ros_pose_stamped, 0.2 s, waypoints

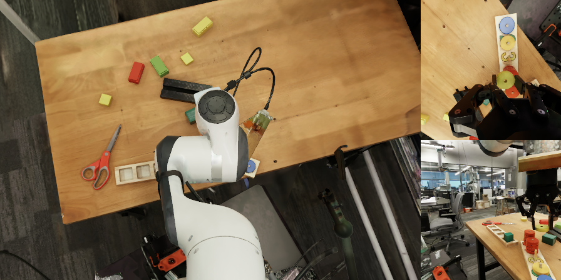R 349 -178 107, 4 -7 -100, -58 81 -8, 36. Camera 119 -40 1118, 23 -11 -97, -44 -90 0
pose: {position: {x: 0.3487, y: -0.1776, z: 0.1074}, orientation: {x: -0.303, y: 0.952, z: -0.041, w: 0.010}}
gripper: {position: 0.0363}

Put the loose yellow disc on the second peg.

pose: {position: {x: 0.2840, y: -0.1990, z: 0.0902}, orientation: {x: -0.338, y: 0.939, z: -0.055, w: 0.034}}
gripper: {position: 0.0000}
